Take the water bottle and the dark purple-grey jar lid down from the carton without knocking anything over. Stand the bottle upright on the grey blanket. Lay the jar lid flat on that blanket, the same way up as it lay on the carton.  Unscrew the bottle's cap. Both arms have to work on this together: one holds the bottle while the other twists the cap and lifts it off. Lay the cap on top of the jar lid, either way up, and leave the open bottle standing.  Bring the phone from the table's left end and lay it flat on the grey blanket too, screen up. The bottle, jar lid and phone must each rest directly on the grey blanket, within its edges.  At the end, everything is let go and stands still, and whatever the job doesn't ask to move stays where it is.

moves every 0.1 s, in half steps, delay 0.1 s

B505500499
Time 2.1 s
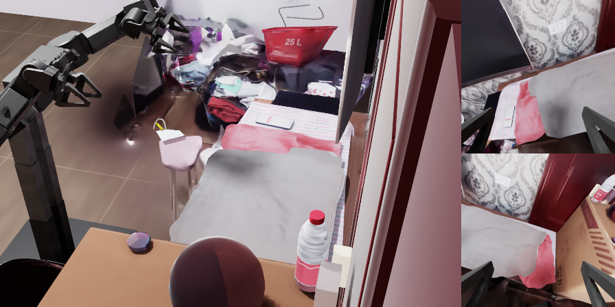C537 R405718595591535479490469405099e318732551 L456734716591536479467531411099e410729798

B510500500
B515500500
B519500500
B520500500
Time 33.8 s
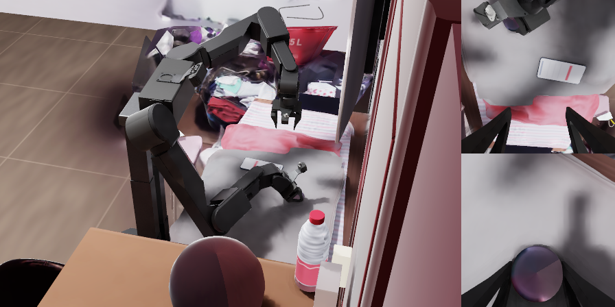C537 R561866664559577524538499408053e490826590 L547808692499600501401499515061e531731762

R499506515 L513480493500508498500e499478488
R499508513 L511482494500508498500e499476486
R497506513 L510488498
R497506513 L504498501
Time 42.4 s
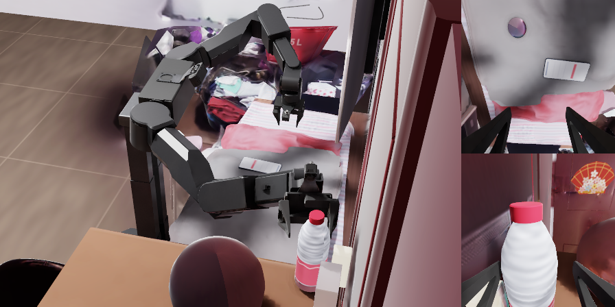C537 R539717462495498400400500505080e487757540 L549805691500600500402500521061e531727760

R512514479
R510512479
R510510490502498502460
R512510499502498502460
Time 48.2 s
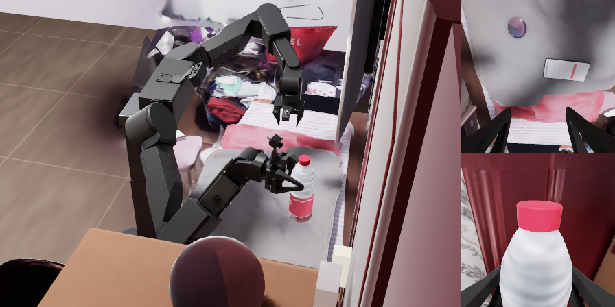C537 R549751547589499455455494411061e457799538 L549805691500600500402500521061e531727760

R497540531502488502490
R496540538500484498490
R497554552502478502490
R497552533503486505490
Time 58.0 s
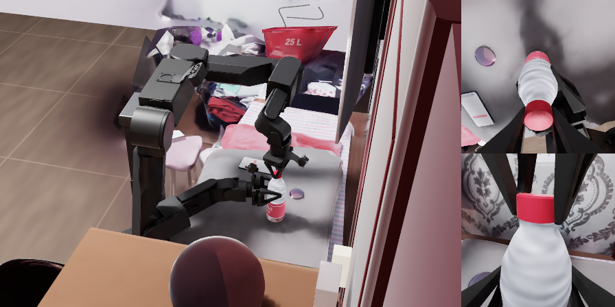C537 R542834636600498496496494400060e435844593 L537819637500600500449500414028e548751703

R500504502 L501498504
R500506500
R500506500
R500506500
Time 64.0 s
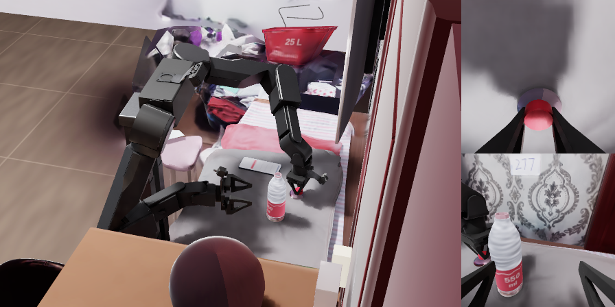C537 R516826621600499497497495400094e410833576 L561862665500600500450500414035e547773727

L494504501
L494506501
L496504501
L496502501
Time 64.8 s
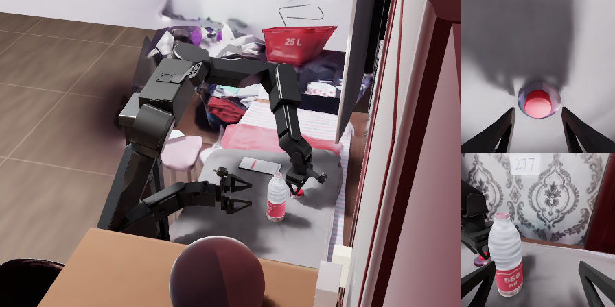C537 R516826621600499497497495400094e410833576 L559856666499600501449501414057e547768729

L504382556498498498514
L499382553498500498509
L494424530496502499505
L495466507
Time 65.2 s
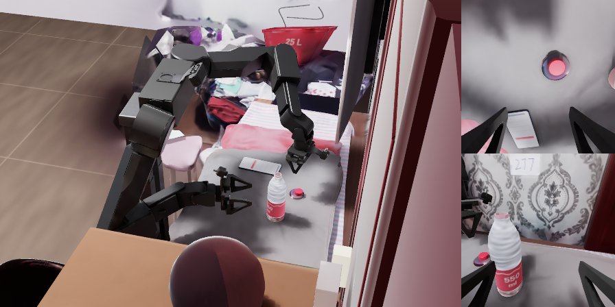C537 R516826621600499497497495400094e410833576 L561836676501600501450501413069e546756738

L490496500
L490498500
L490498500
L490498500
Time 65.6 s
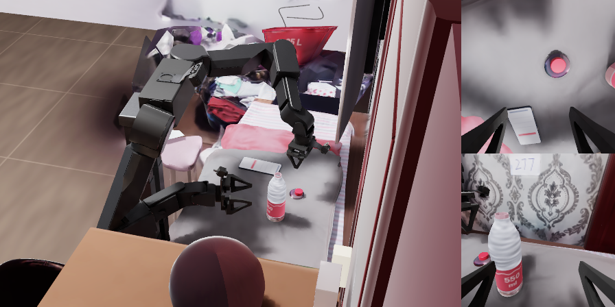C537 R516826621600499497497495400094e410833576 L561836676500600501450501413069e545754740

L494500499
hold
hold
hold
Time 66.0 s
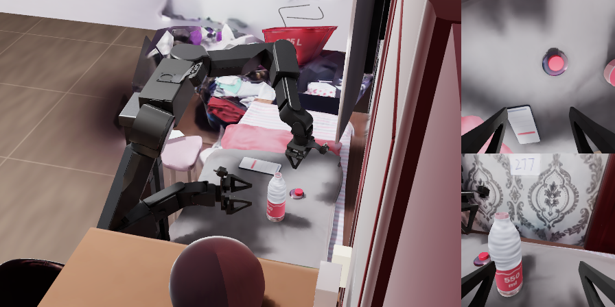C537 R516826621600499497497495400094e410833576 L560836676500600500449500414069e545754740

hold
hold
hold
hold
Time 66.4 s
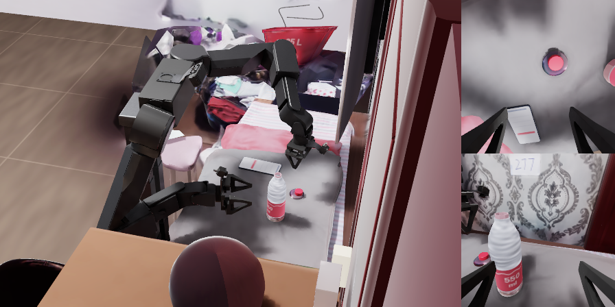C537 R516826621600499497497495400094e410833576 L560836676500600500450500414069e545754741

hold
hold
hold
hold
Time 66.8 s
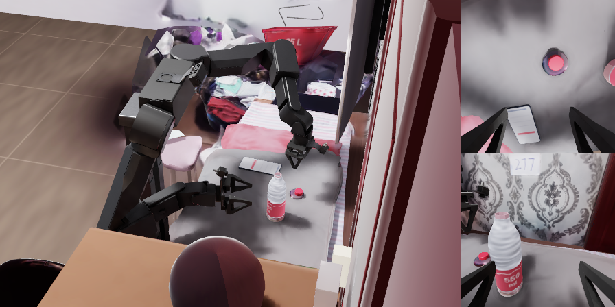C537 R516826621600499497497495400094e410833576 L560836676500600500450500414069e545754741

hold
hold
hold
hold
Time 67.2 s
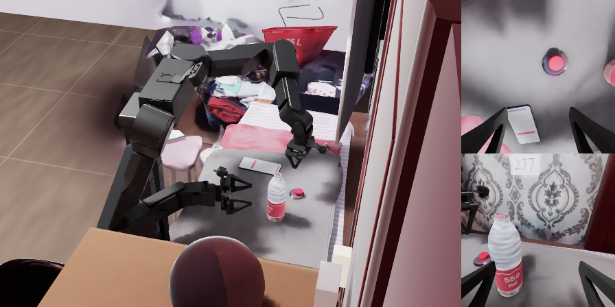C537 R516826621600499497497495400094e410833576 L560836676500600500450500414069e545754741

done
